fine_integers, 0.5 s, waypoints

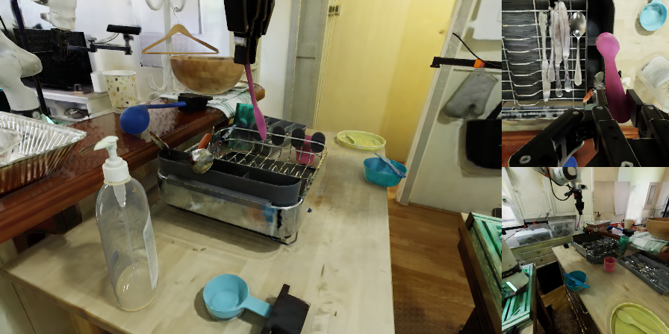R 593 186 358, 9 3 -100, -3 100 3, 22. Camera 388 611 396, 36 -82 -44, -91 -42 4
59254,18563,35825,-396,30553,495,2203

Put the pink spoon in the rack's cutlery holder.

58313,18758,32677,-274,30254,17,0
